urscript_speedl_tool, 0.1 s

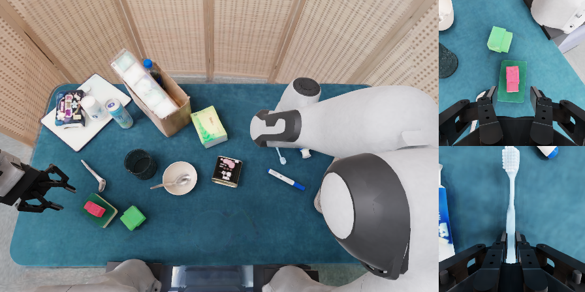R 220 823 351, -2 100 0, -97 -2 -24, 10. L -442 701 105, 40 89 -23, -48 -1 -88, 46. Camera 855, 1 93 36, 100 -2 0

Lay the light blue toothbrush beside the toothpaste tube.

speedl(in_tool([-0.001, -0.002, 0.003, 0.00, 0.00, 0.00]), a=5) # right
rq_move(255) # right
speedl(in_tool([0.000, 0.000, 0.000, 0.00, 0.00, 0.00]), a=5) # left
rq_move(118) # left
